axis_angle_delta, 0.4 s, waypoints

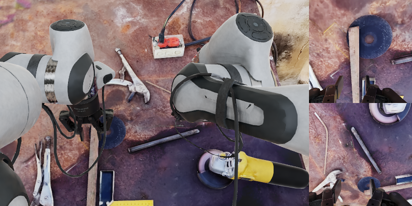R 471 -57 188, 10 29 -95, -95 31 0, 56. L 438 180 93, -30 2 -95, -4 -100 0, 44. Camera 72 33 968, 46 -3 -89, -8 -100 0

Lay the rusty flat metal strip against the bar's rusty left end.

right gripper: 5.6
left position: 0.6 0.5 2.3; rotation: -0.33 -0.86 0.38 0.5; gripper: 4.4
